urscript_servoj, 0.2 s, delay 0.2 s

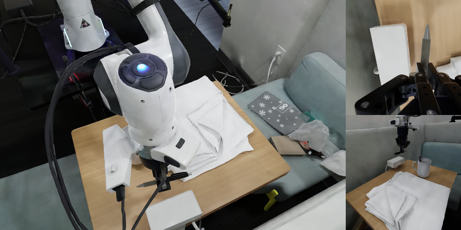R joints -8 37 6 -102 -7 146 -73, 674 -35 162, 8 -1 -100, -95 29 -8, 11. Camera 882 -125 717, -52 32 -79, 52 85 0
servoj([-0.1461, 0.6453, 0.1007, -1.7815, -0.1229, 2.5437, -1.2676])
rq_move(223)

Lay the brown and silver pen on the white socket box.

servoj([-0.1535, 0.8590, 0.1111, -1.4593, -0.1439, 2.4198, -1.3749])
rq_move(255)
